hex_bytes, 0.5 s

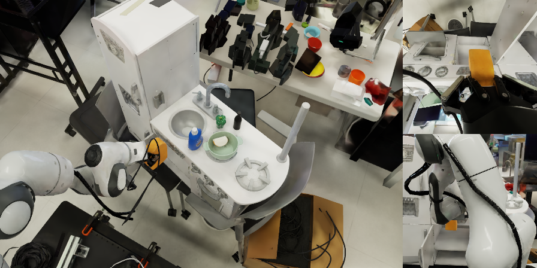R -198 1154 616, 39 80 46, -75 -1 66, 43. Camera 1434, 0 85 52, 100 0 0

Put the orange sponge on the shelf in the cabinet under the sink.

9FC7FFA6687F7F38A8F60
